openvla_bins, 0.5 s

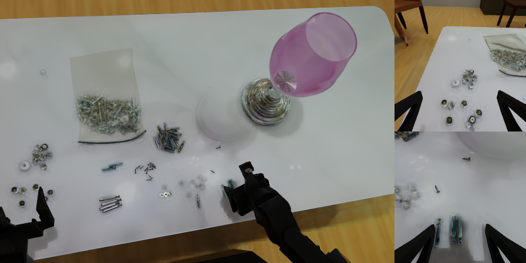R 111 148 923, -40 -25 88, 87 -40 29, 66. L -400 144 727, -25 -77 59, 97 -15 21, 99. Camera 920, 18 -30 -94

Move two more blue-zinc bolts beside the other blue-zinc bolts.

128 127 128 127 129 127 171 128 128 128 128 128 128 252
